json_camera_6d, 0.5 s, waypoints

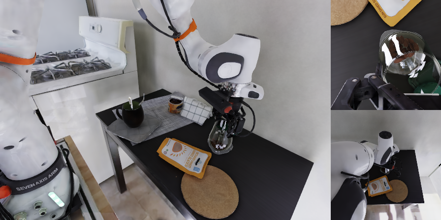R 229 81 644, -1 84 54, -34 -51 79, 77. Camera 511, 1 -84 -54
{"arm": {"position": [0.229, 0.081, 0.644], "rotation": [-0.940, 0.177, -0.293, -0.342, -0.511, 0.789], "gripper": 0.077}}

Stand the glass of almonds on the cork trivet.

{"arm": {"position": [0.229, 0.068, 0.635], "rotation": [-0.939, 0.177, -0.294, -0.343, -0.510, 0.789], "gripper": 0.036}}
